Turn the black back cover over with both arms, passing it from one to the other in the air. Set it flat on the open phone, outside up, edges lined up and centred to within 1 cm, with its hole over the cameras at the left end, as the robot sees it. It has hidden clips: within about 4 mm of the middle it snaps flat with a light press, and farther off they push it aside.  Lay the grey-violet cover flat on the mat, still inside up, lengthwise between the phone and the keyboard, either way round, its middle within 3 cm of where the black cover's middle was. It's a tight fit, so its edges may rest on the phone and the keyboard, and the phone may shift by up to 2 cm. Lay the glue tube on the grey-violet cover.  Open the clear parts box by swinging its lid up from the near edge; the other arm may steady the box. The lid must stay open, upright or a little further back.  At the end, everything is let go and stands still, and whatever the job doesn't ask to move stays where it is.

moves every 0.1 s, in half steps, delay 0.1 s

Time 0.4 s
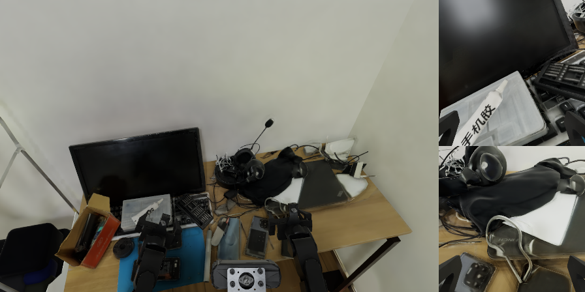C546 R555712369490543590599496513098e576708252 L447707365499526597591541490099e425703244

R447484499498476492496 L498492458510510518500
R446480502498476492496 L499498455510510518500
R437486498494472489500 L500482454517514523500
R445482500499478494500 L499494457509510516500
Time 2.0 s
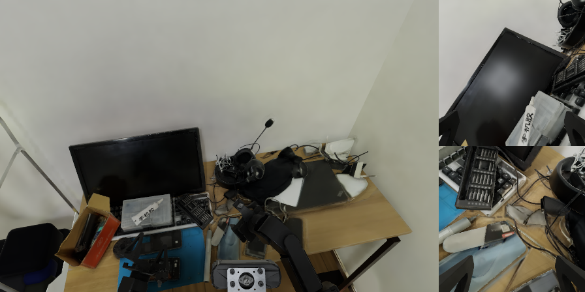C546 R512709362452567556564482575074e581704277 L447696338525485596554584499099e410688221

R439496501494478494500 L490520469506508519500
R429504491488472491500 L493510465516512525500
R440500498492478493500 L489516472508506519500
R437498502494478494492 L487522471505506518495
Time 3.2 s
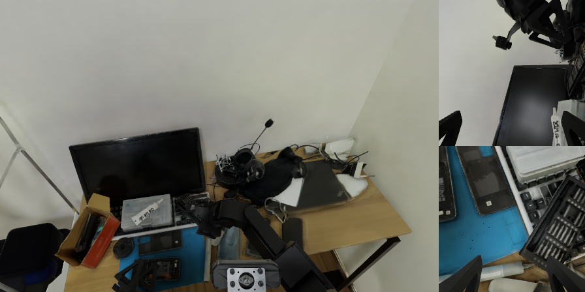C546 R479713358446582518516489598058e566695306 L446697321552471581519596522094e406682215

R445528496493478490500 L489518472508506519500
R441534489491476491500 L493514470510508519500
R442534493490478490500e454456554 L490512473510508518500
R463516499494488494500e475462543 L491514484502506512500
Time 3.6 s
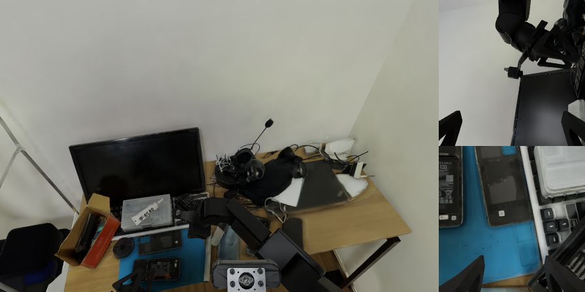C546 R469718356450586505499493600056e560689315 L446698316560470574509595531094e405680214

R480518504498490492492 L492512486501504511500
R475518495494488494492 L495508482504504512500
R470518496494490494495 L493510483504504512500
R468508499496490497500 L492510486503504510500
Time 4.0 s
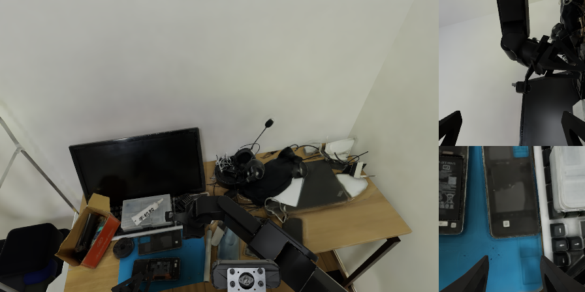C546 R465722356453588499491496600048e555683321 L446698313564471571504594535094e404680214

R477508499498492496500e478472526 L493510488502502508500
R485510501497494495500e484470525 L494508489500502509500
R487508500499494494500 L496508488499502507500
R485508501498494496500 L495508487501504506500
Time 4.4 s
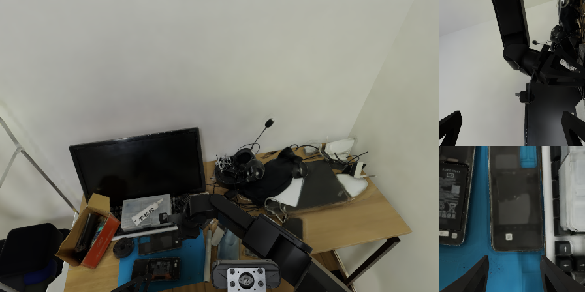C546 R461724355455589495486498599048e552679325 L445699312566472569501593537094e404679214

R478506496499492498500 L495508487501504506500
R485502501 L493510492498502505500
R491498505e492482514 L496508493
R495498503e495484512 L497506495
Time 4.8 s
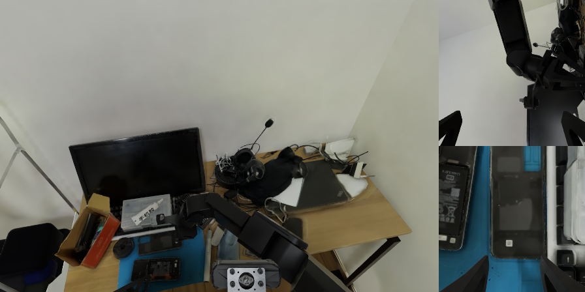C546 R459725354456589493482499598048e549677326 L445699311568472568499592539094e403679214

R499498503 L495506496
R500498504 L495506496
R499500503 L495506496
L497506495
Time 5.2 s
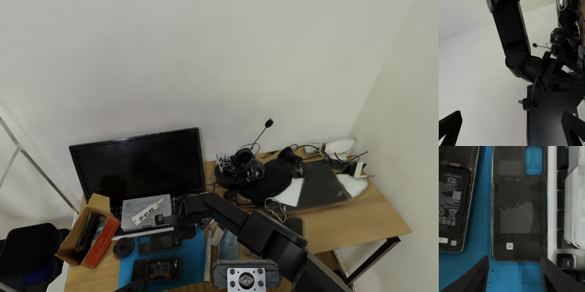C546 R458725354456590493482499598048e549676327 L445699310568472568499592539094e403679214

L498504496
hold
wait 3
R495516503498500501500
R493530504
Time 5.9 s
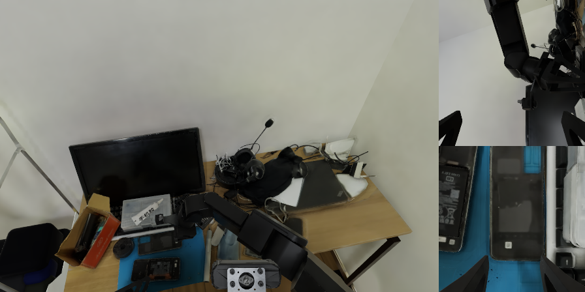C546 R458725355456589492482499598048e548675327 L445700310569473568498592538094e403678214

R496540505499500498500
R493526499
R496520500
R496516502
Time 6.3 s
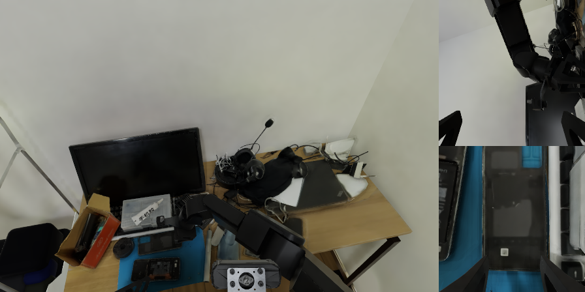C546 R457731356455589492482500598048e546675328 L445700310569473568498592538094e403678214

R496516497e494488510
R496514497e496486509
R501514502
R502516504
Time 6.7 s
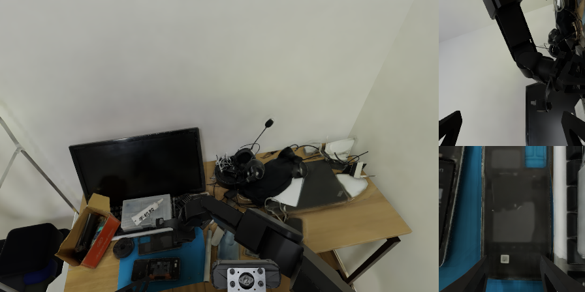C546 R457734355455589491481500598048e545673329 L445700310569473568498592538094e403678214

R502518499
R498510496
R498508496
R500508496
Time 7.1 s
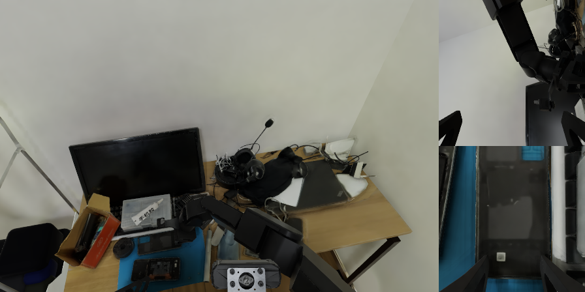C546 R457735356454589492482500598048e545672329 L445700310569473568498592538094e403678214

R500508496
R500508496
R500508496
R502508495
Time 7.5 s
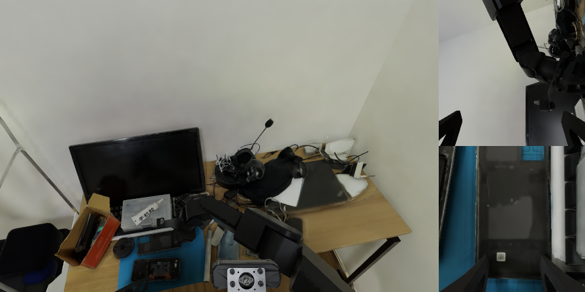C546 R457735356454589492482500598048e545672329 L445700310569473568498592538094e403678214

R502508495
R501506497
R501506497
R504504498
R504504498
R504504498
R504504498
R504504498
R501504497
R501504497
R504504498
R505504488
R504504478
R511504469499500494500
R523506467500500487500
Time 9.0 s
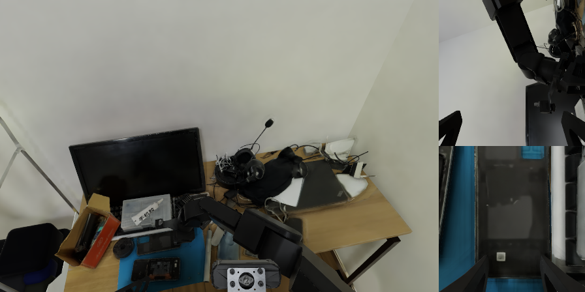C546 R457735355457590494482498598048e544673329 L445700310569473568498592538094e403678214

R537506480501498477500
R550506491503498471500
R536506499502500483500
R518504499e514492508
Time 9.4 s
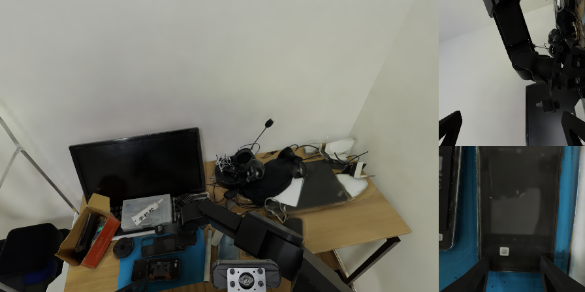C546 R462735352473596495481499598047e546674328 L445700310569473568498592538094e403678214

R514504501e513492507
R515504503
R513504502
R513488502
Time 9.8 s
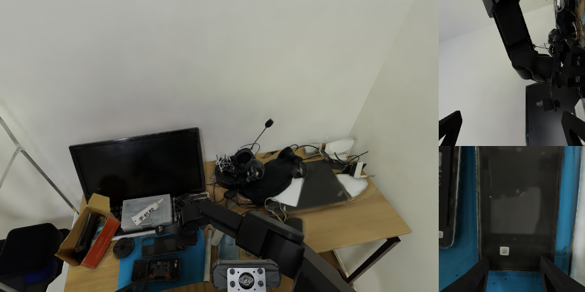C546 R463735352473596495481500598047e546674329 L445700310569473568498592538094e403678214

R511472503
R494472501497502511500
R471472502497500520500
R469474501497500520500
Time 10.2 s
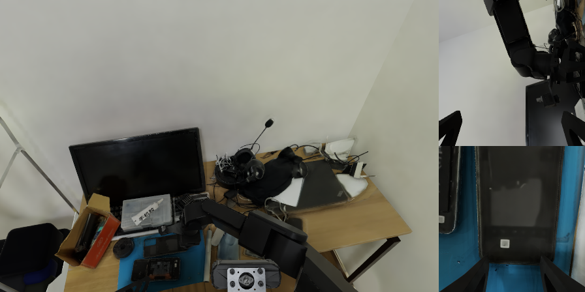C546 R466735352475597495481501598047e548674329 L445700310569473568498592538094e403678214

R471478502499500519500
R474478503499502519500
R473480501498502517500e502490508
R478484501497502515500e502490508
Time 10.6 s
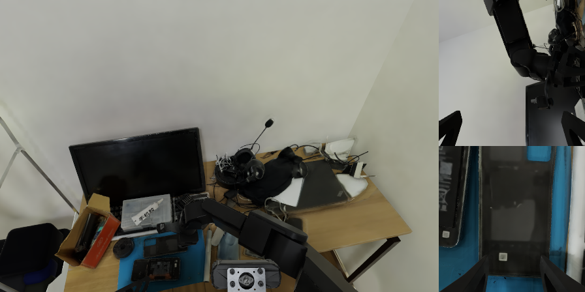C546 R461733352465593493482500598047e549674329 L445700310569473568498592538094e403678214

R492486502499506507540
R497478511502514504540
R493478504501510506527
R483478493499502510508
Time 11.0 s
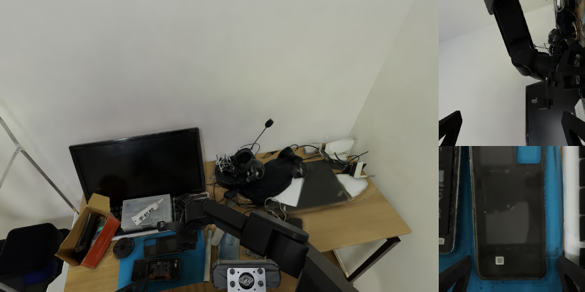C546 R461733353464593496487499599083e549674329 L445700310569473568498592538094e403678214

R485482492498500508500
R486482496498500508500
R486482496498500508500
R487482498498502508500
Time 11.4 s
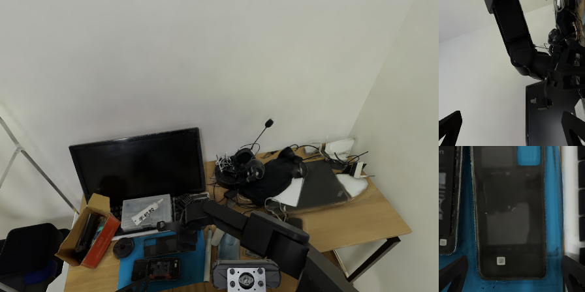C546 R461733353463593496488500599087e550674329 L445700310569473568498592538094e403678214

R490486499
R494492497
R496498497
hold
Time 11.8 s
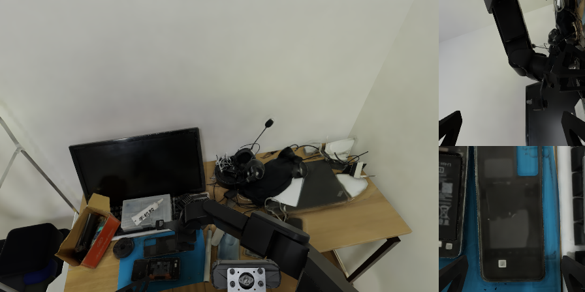C546 R460731352460592495488500599087e550674328 L445700310569473568498592538094e403678214

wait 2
R506508499502496495500
R511516499501494490500
R512520501503494489500
R514522504503496489500
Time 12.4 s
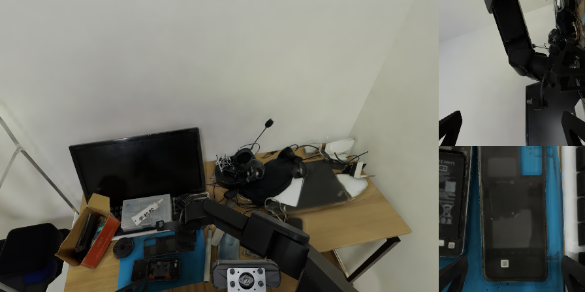C546 R460732352461592494486500599087e550674328 L445700310569473568498592538094e403678214

R509518504502496492500
R505518504503498494500
R501520506504498495500
R498516505e490484510
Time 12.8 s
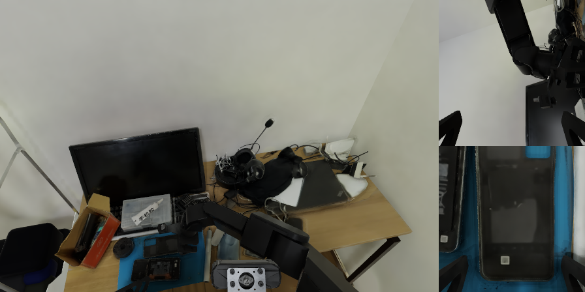C546 R462735352464593494485500599087e550674328 L445700310569473568498592538094e403678214

R502512504e490486510
R506510503502498495500
R506508506
R506508506
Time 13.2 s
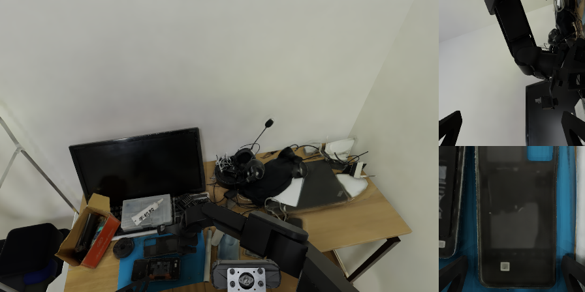C546 R461736352464593494485500599087e549673329 L445700310569473568498592538094e403678214

R506508506502500495500
R506508506502500495500
R506508503
R506508503
R505508504
R505506504
R506508506
R505508504
R505508504
R505508504502500495470
R506508506502500495470
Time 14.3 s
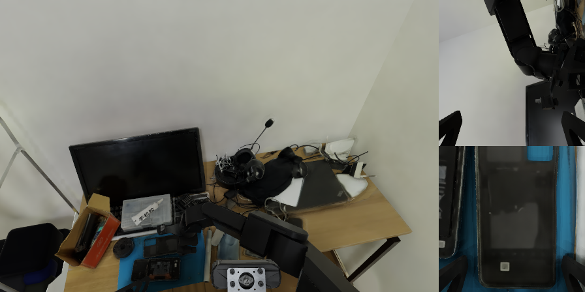C546 R461736352464593494485500599082e549673329 L445700310569473568498592538094e403678214

R506506503501500497481
R507506505501500497489
R505506502501500497489
R504506503501500497489
R503490505
R502476508
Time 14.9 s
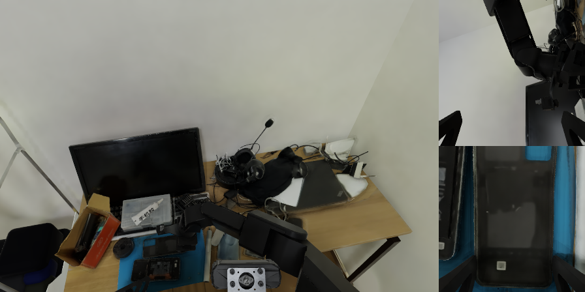C546 R461736352465593494484500599069e548673330 L445700310569473568498592538094e403678214

R498450505
R492426507
R495416498490506515490
R501418488478512523490
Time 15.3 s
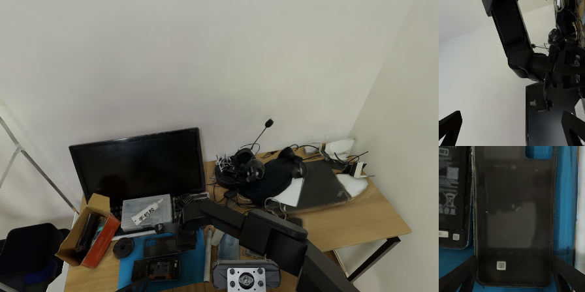C546 R462730350468594491485505599069e550673330 L445700310569473568498592538094e403678214

R512440484474516523490 L508498507
R514458472469516523490e550520487 L517496514
R511466462467516523490e545522482 L524492519
R517466468472514520490 L527484520
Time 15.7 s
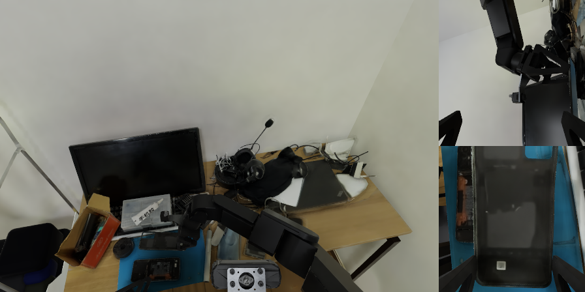C546 R464720346454586477496524597069e557675328 L445701310569476568497593536094e403678214

R513464466470514521490 L529480525507500496500
R512462464468516522490 L531482524507500496500
R512460468469516523490 L531484524505500497500
R515458469469516523490e546520475 L530484522
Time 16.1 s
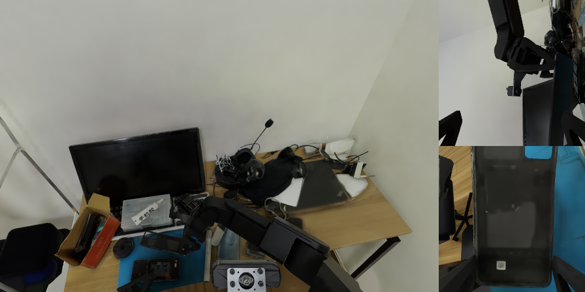C546 R466716340442573464502546589069e565680324 L449701314569477568496593536094e404681215

R516460471471516522490e547516474 L530480522505500497500
R521462471474514519490 L533480523507500496500
R515464460468514522490 L533480523506500494500
R516460462469514523490 L531484524504500495500
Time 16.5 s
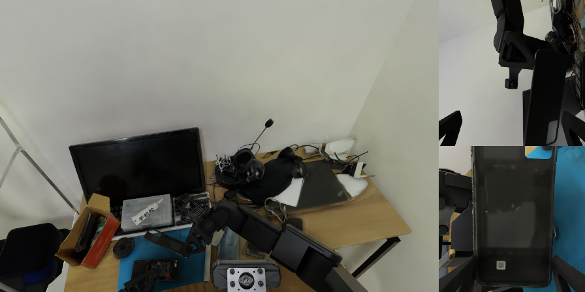C546 R469710334429556457505565575069e572684318 L453700317569477569496593536094e407683216

R519458472471516522490 L531482524505502497500
R520456473471518522490 L533480523505502497500
R518456470471518522490e537524450 L533480523505500497500
R520458466471516522490e536524449 L532480521506500494500
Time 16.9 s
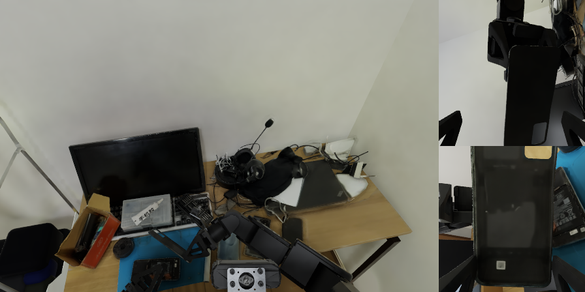C546 R472705328418535455504582557069e578690309 L457699320569477568495593536094e409686219

R522460470474514519490 L530482522506500494500
R518460474476514518490 L528482521
R515466481484510516490 L523482517
R510474493494506510490 L523480517
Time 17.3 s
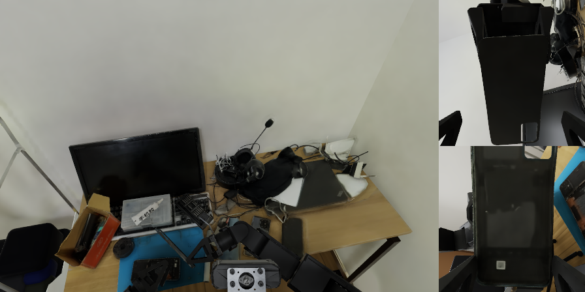C546 R474700322411518458500592539069e583694300 L461699323569476569496593536094e411688220

R507480501501504506490 L524482519
R506482503503502505490 L524478519
R506484503 L521480518
R506486503 L521480518
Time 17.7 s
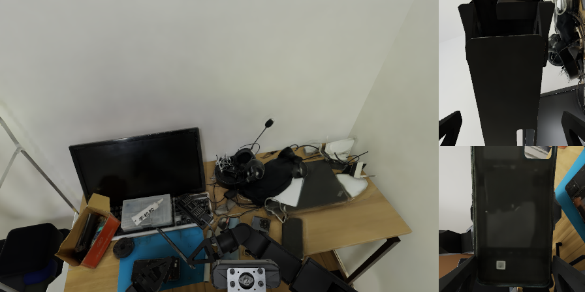C546 R475699321410515459499593537069e583695298 L463698325569476569496593536094e412690222

R506486503 L521480518
R504490500 L521480514
R502494499 L516482509
L511484508
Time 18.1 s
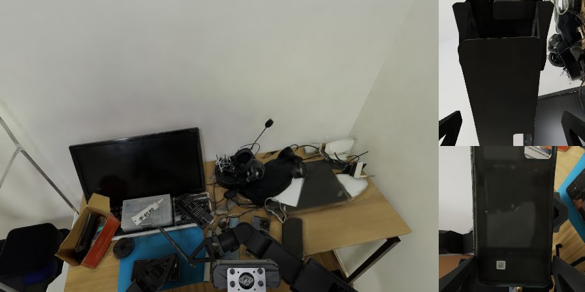C546 R475698322410515460498592538069e584695298 L465697327569476568496593537094e413691223

L511486508
L511484508
L507488505
L504494503
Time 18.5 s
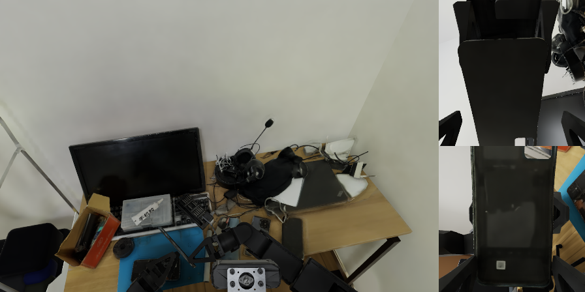C546 R475697322410514460497592538069e584695298 L466696327569474568497592538094e414692224

hold
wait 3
L507492508498504501492
L513484516497508499492
L508480511502506499500
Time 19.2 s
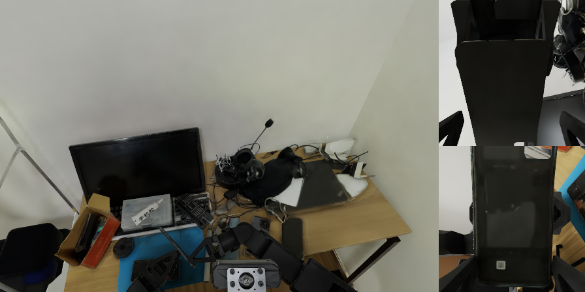C546 R475697322410514460497592538069e584695298 L467695329569475568498593537088e414692225

L500490504
L495502498
L495504498
L495504498498502501473
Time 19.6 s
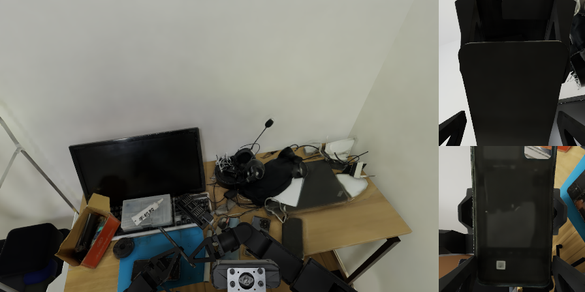C546 R475697322410514460497592538069e584695298 L469693330570473566499592538085e414693227

L495504498498502501473
L495502498498500501485
L495500498500500500489
L496502497500500500489
